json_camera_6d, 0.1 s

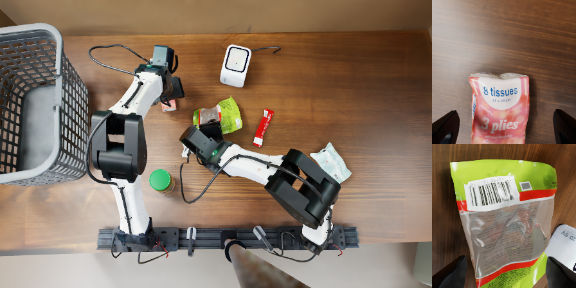R -6 -46 905, 3 -45 89, -23 -87 -44, 65. L -169 -170 947, -6 1 100, 97 -24 6, 72. Camera 893, 0 -30 -95
{"right": {"position": [-0.006, -0.046, 0.905], "rotation": [-0.972, 0.197, 0.129, -0.234, -0.869, -0.436], "gripper": 0.065}, "left": {"position": [-0.169, -0.170, 0.947], "rotation": [-0.236, -0.972, -0.002, 0.970, -0.236, 0.058], "gripper": 0.072}}

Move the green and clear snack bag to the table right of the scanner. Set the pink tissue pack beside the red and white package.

{"right": {"position": [-0.003, -0.050, 0.913], "rotation": [-0.974, 0.190, 0.124, -0.225, -0.879, -0.421], "gripper": 0.064}, "left": {"position": [-0.173, -0.158, 0.965], "rotation": [-0.251, -0.968, 0.025, 0.966, -0.249, 0.073], "gripper": 0.072}}
